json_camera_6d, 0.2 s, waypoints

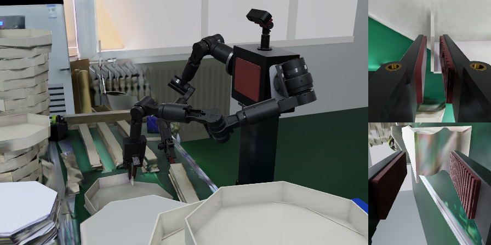R -52 184 2014, 22 53 -82, -5 85 53, 41. L -236 238 1879, -14 77 62, -92 13 -37, 13. Camera 920, 0 -94 -34
{"right": {"position": [-0.052, 0.184, 2.014], "rotation": [-0.975, 0.077, -0.209, -0.047, 0.847, 0.530], "gripper": 0.041}, "left": {"position": [-0.236, 0.238, 1.879], "rotation": [0.366, 0.626, -0.688, -0.920, 0.131, -0.370], "gripper": 0.013}}

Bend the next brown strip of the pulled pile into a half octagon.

{"right": {"position": [-0.052, 0.184, 2.015], "rotation": [-0.973, 0.078, -0.215, -0.049, 0.847, 0.529], "gripper": 0.041}, "left": {"position": [-0.237, 0.235, 1.878], "rotation": [0.361, 0.626, -0.691, -0.921, 0.126, -0.367], "gripper": 0.015}}
